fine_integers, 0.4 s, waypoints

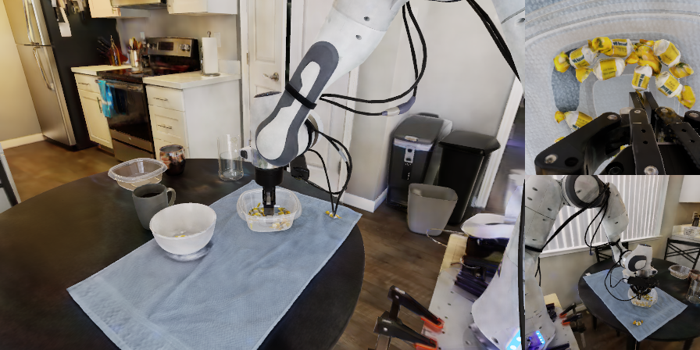R 561 -61 20, 0 0 -100, -55 83 0, 6. Camera 130 571 502, 53 -74 -41, -82 -58 -1
56113,-6077,2026,9050,-30053,44,599

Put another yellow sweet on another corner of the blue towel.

56148,-6135,2616,9055,-30067,25,15
